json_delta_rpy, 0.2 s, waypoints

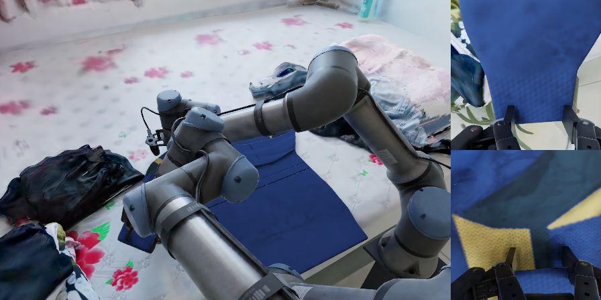R 625 126 20, 0 -5 -100, 99 -14 1, 51. L 239 363 244, -7 58 -81, -60 -67 -44, 51. Camera -208 392 866, 66 -36 -66, -47 -88 0

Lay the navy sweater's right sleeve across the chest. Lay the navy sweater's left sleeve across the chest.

{"right": {"position": {"x": -0.6, "y": -0.7, "z": -1.8}, "rotation": {"roll": -0.7, "pitch": 0.1, "yaw": 0.1}, "grip": 0.80}, "left": {"position": {"x": -0.7, "y": -0.3, "z": -1.0}, "rotation": {"roll": -0.1, "pitch": -0.1, "yaw": 0.1}, "grip": 0.13}}
